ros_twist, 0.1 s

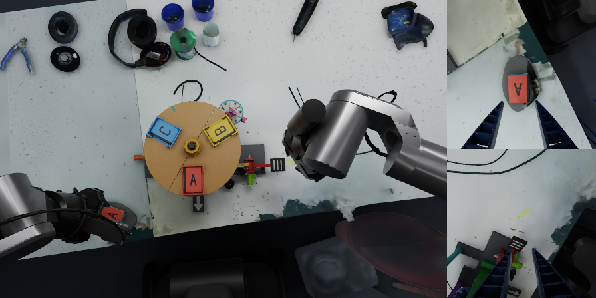R 317 -231 132, 0 2 -100, -90 -43 0, 30. L 241 246 74, -6 -11 -99, -90 44 0, 47. Camera 241 -57 859, 17 -2 -99, -11 -99 0

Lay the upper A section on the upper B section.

right_twist: {linear: {x: 0.000, y: 0.000, z: 0.000}, angular: {x: 0.00, y: 0.00, z: 0.00}}
right_gripper: {position: 0.030}
left_twist: {linear: {x: -0.001, y: 0.002, z: 0.015}, angular: {x: 0.00, y: 0.00, z: 0.00}}
left_gripper: {position: 0.046}
